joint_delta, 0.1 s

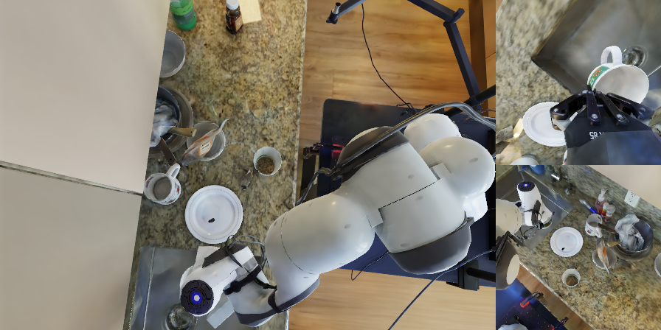R joints 22 32 10 -114 -7 146 80, 514 330 203, 0 3 -100, 71 71 2, 4. Camera 431 149 1181, 1 -16 -99, -99 -10 0

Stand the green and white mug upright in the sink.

R543565466539491547585496
